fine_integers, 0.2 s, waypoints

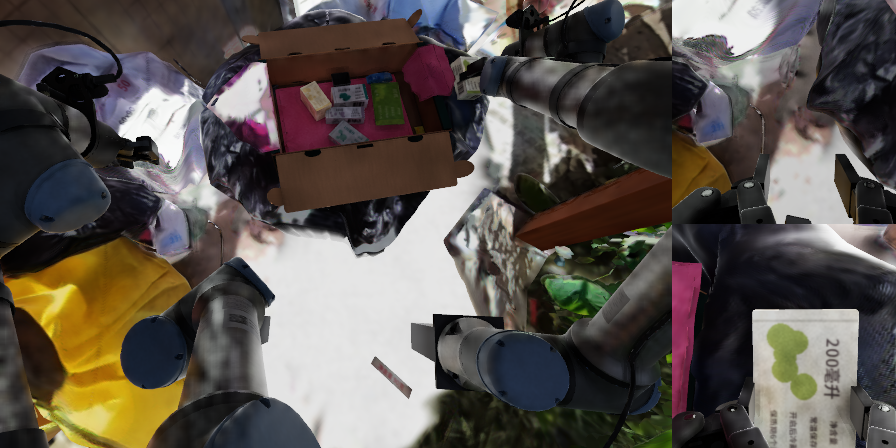R 717 -345 486, 30 48 -83, 30 -87 -40, 61. L 351 400 659, 26 5 -97, 20 -98 0, 46. Camera 83 -10 1201, 27 3 -96, 4 -100 -2
71740,-34470,48594,-26085,-3107,-5042,6128,35119,40047,65934,-30773,-3135,-4079,4575

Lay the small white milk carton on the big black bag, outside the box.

71734,-34171,48005,-26102,-3106,-5002,6261,35118,40045,65930,-30772,-3138,-4077,4603
